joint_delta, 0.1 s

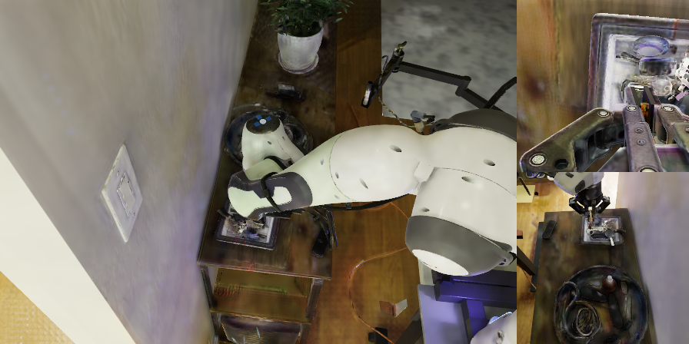R joints 5 41 -34 -108 33 140 41, 554 -290 83, -1 0 -100, 100 0 -1, 10. Camera 489 334 1046, 7 -62 -78, -99 -12 0

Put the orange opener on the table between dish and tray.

R447519504531508488474490
